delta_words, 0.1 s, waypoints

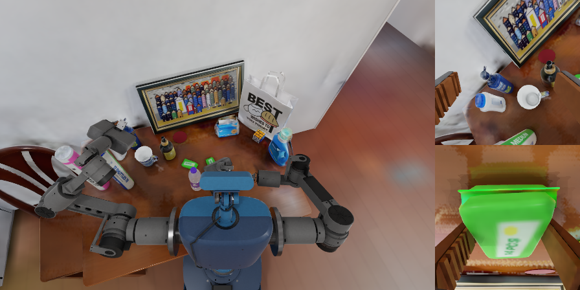R -27 1198 549, -24 87 43, -88 -1 -47, 46. L -373 761 514, 1 63 77, 85 40 -34, 68. Camera 1219, 0 87 50, 100 0 0

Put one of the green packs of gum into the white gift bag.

R left 1 tipaway 0 close 46 L right 0
